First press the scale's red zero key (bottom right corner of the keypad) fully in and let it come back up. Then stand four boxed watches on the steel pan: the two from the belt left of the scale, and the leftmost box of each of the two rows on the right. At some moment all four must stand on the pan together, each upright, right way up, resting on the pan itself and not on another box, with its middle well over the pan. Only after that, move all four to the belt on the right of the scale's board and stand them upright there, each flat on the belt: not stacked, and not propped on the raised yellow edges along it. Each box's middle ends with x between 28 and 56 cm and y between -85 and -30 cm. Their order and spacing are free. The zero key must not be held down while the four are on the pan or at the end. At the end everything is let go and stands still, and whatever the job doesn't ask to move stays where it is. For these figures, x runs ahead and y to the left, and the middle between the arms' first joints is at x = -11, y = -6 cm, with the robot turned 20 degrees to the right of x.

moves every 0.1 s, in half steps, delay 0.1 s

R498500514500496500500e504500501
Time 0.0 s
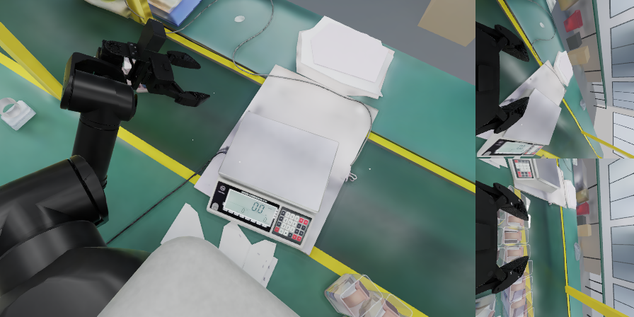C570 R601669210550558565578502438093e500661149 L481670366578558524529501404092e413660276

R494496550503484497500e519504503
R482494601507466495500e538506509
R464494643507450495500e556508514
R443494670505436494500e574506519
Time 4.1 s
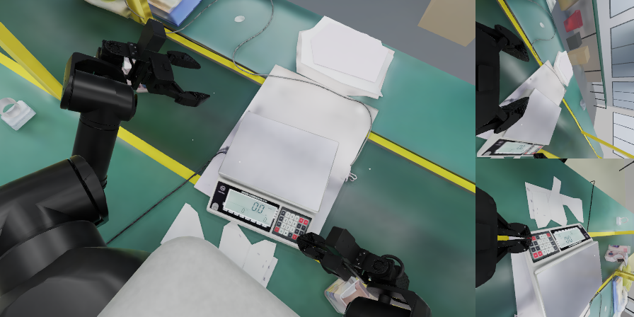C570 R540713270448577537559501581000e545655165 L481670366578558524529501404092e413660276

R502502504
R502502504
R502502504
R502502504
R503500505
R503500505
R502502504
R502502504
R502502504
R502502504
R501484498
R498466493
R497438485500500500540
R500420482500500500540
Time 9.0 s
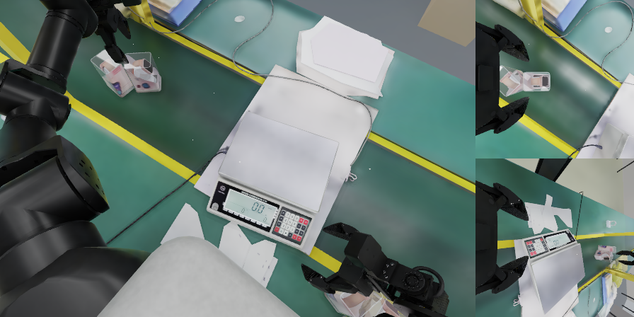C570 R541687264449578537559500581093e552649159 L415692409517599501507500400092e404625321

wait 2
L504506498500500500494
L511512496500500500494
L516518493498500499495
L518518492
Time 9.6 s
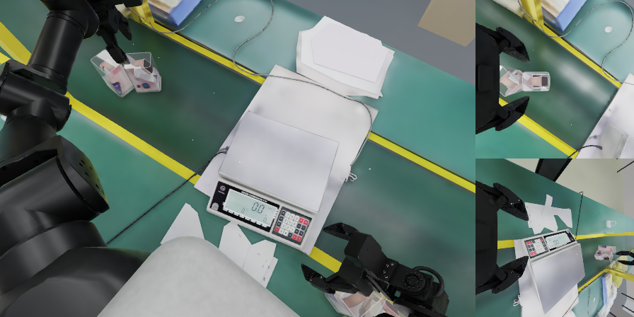C570 R541687264449578537559500581093e552649159 L415693408517598501507500400088e405625321

L514518493e492502493
L512520495e491500495
L502522494
L503522497
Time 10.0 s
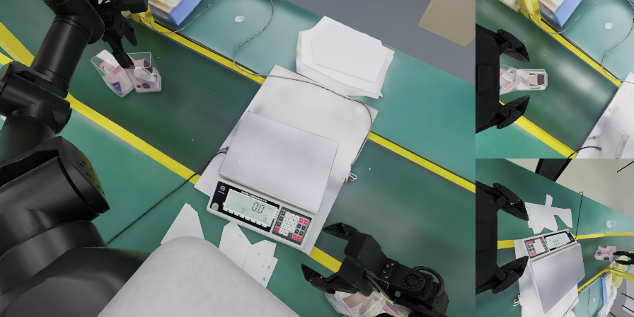C570 R541687264449578537559500581093e552649159 L418697407518598501507500400086e404626321

L503522500
L503524497
L503524497
L503526497
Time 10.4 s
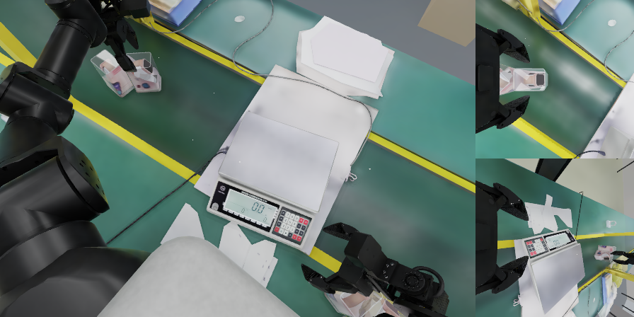C570 R541687264449578537559500581093e552649159 L418701407517599501507500400086e405627321

L504516498500498500467
L504506498500498500467
L503502500500500500472e493494499
L500502500500500500488e493494499
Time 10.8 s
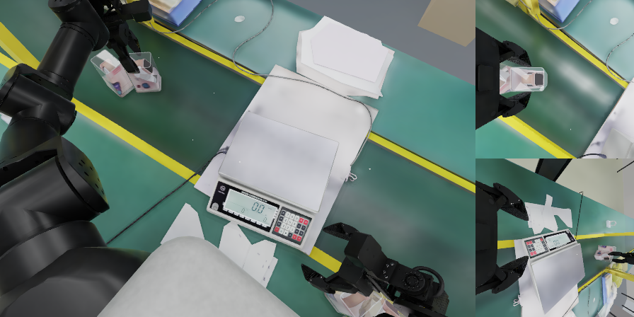C570 R541687264449578537559500581093e552649159 L419703407518598501508500400066e406627321

L498502499500500500488
L498502499500500500488
hold
hold
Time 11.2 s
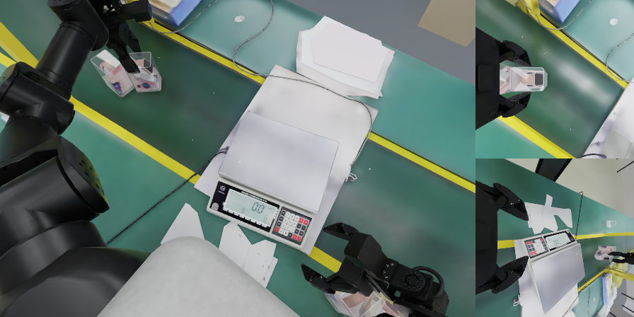C570 R541687264449578537559500581093e552649159 L418703407518598501508500400067e405627321

L500494500
L500486500
L500480500
L502474504
L503470505
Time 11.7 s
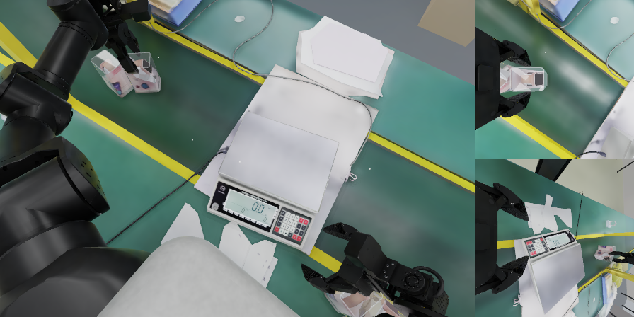C570 R541687264449578537559500581093e552649159 L418702406517599500508499400067e404627320

L502472504
L502472507
L502472507e485482503
L503472505e483480501
